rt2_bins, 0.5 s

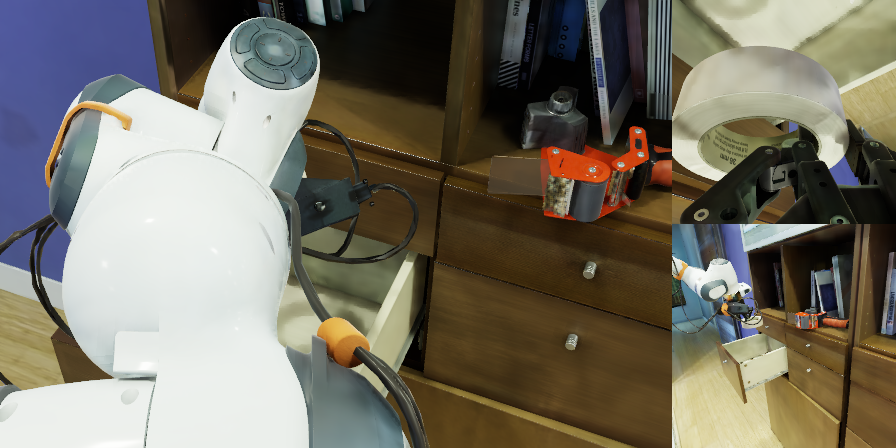R 529 240 337, 33 38 -87, -75 66 0, 23. Camera -158 -144 1062, 68 24 -70, 34 -94 0

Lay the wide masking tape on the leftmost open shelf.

0 174 110 170 128 128 95 255
